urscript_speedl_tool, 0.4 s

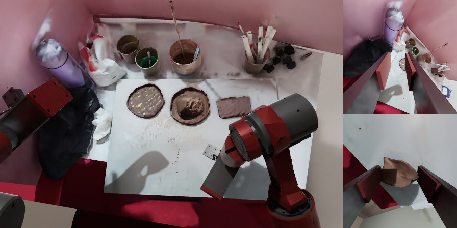R 59 666 84, -1 100 0, 53 0 85, 57. L -272 463 186, 0 75 66, 81 -39 44, 23. Camera 731, -10 95 31, 99 10 0

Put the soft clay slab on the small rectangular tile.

speedl(in_tool([0.095, 0.268, -0.005, -0.04, 0.07, 1.02]), a=5) # right
rq_move(128) # right
speedl(in_tool([0.000, 0.000, 0.000, 0.00, 0.00, 0.00]), a=5) # left
rq_move(193) # left
